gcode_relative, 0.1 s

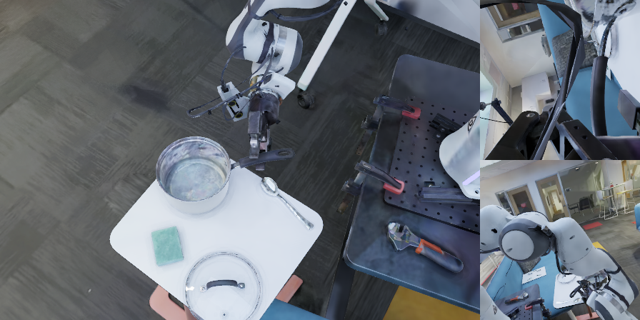R 446 116 113, -22 97 -7, -24 -12 -96, 57. Camera 313 594 974, 17 -47 -87, -94 -34 0

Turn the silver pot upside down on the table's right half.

G91 G1 X0.0 Y0.0 Z0.0 A0.0 B0.0 C0.0 S57.1
